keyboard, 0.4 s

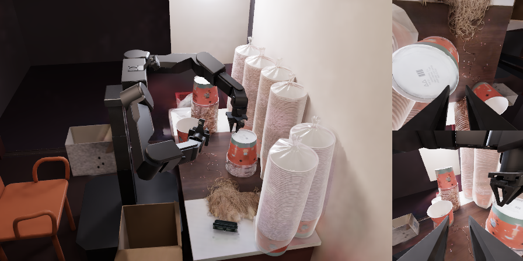R 33 978 1444, 25 8 96, 95 14 -26, 32. L 193 1028 1504, -12 99 -7, -98 -13 -13, 26. Camera 1277, 0 56 83, 100 0 0

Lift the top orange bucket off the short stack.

L> d1 f10 s2 x1
